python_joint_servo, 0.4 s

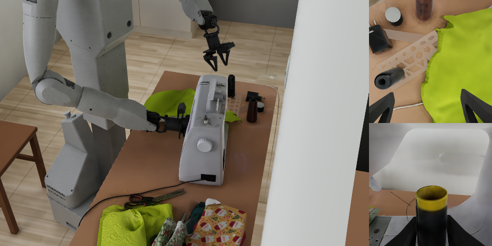R joints -1 -17 45 74 -13 25 -14, 513 36 130, 89 45 -4, 45 -89 1, 32. L joints -28 60 -6 -115 70 42 -21, 394 378 212, 43 -11 -90, -15 -99 4, 75. Torso joints -65. Base. Camera 1281 -1222 1347, -44 64 -63, 83 56 0
right.servo_j([-0.010, -0.291, 0.793, 1.289, -0.235, 0.434, -0.239])
right.gripper.move(0.032)
left.servo_j([-0.495, 1.039, -0.105, -2.006, 1.215, 0.737, -0.358])
left.gripper.move(0.075)
torso.move(-0.065)
base.move(0.000, 0.000, 0.000)

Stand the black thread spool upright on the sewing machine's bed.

right.servo_j([-0.020, -0.279, 0.793, 1.264, -0.235, 0.445, -0.234])
right.gripper.move(0.022)
left.servo_j([-0.399, 1.053, -0.175, -1.898, 1.311, 0.727, -0.413])
